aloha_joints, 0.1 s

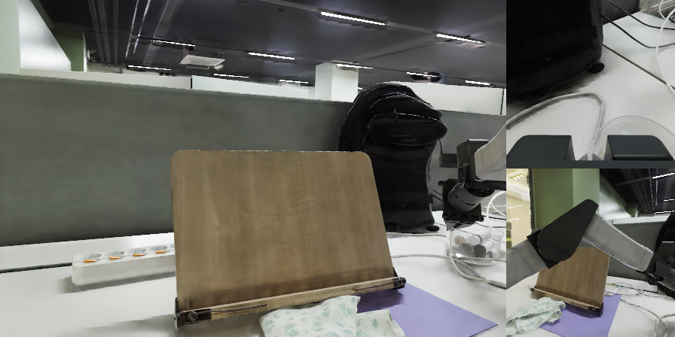R joints -41 150 121 1 -1 0, 522 -448 70, 68 -56 -47, -64 -77 -1, 4. Camera -9 322 281, 91 -41 -10, -40 -91 3
[-0.714, 2.624, 2.117, 0.020, -0.022, 0.002, 0.06]

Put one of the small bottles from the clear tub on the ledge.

[-0.746, 2.578, 2.039, 0.046, -0.156, -0.091, 0.03]
